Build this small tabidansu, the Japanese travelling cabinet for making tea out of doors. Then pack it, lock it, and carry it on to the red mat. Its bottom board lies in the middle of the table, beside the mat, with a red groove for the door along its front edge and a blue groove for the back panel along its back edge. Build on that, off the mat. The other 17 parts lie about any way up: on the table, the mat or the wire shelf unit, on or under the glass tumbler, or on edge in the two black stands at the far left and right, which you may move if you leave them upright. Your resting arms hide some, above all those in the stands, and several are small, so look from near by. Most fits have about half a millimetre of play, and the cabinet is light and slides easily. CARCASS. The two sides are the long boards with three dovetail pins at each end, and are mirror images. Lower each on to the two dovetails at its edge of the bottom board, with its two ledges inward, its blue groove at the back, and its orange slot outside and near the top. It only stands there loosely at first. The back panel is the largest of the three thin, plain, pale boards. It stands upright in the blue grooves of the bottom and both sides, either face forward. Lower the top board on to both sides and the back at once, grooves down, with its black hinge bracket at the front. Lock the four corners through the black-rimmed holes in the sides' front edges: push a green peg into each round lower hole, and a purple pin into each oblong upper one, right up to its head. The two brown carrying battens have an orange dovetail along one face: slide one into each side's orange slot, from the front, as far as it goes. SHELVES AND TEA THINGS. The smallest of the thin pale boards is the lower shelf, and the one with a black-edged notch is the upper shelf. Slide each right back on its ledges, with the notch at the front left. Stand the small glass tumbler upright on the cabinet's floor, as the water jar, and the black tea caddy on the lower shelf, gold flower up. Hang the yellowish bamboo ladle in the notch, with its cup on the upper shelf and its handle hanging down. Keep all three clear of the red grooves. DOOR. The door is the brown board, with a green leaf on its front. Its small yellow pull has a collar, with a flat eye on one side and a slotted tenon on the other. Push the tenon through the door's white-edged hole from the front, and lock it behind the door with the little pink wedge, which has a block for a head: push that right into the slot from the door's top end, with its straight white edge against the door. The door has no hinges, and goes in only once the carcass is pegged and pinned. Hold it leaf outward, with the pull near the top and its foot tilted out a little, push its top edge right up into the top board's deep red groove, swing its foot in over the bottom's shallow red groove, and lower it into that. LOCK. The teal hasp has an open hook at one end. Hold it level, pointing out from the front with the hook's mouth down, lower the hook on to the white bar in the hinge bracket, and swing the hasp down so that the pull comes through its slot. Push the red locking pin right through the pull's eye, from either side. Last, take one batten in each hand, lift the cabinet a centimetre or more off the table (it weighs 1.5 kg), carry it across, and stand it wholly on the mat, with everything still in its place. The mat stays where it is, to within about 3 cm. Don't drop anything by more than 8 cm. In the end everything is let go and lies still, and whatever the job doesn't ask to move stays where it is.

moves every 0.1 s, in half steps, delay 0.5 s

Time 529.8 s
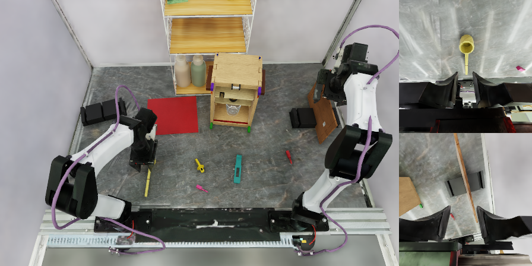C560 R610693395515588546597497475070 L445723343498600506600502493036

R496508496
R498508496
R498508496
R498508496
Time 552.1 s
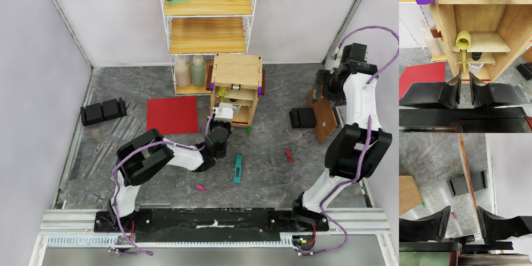C560 R609694395512588545597500476070 L516702392511500599599499489018

R532494483500472500500 L509506487491530543500
R527502479497470500500 L511504485490536547500
R523508478496468502500 L508506485490538550500
R516510479496472502500 L503514484488538552500
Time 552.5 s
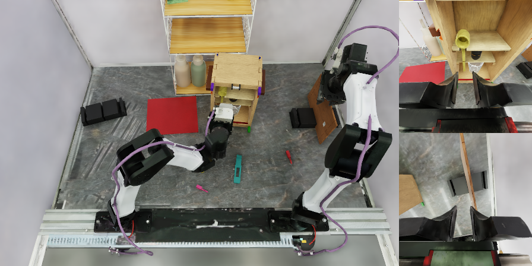C560 R609694395510588546598500479034 L516704392513503599599503487035

R512510484496476502500 L499522486488538554500
R504510487494482503500 L496524483488540554500
R498510490494488503500 L496522480487542553500
R498510490494492503500 L493520478488542552500
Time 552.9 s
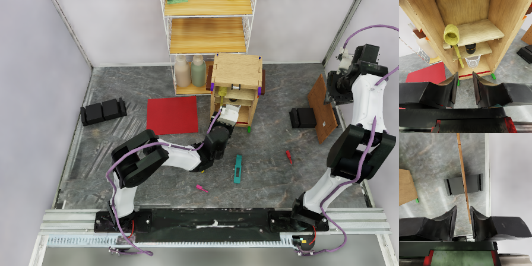C560 R615693394506587548599499490034 L519704389527510596594518472035

R500510492494494503500 L492518476488544549500
R500510492494496503500 L492516476490544547500
R501510493494498503500 L490516475490546547500
R501506493 L490512475489546544500
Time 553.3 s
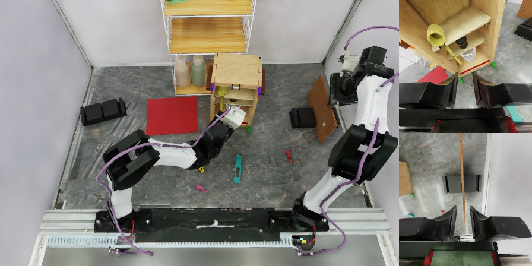C560 R616693393502587549600499498034 L519708386539523589581536455035

R501502496 L492506476491548543500
L493498478492548539500
L493490478492550536500
L493486478493552534500
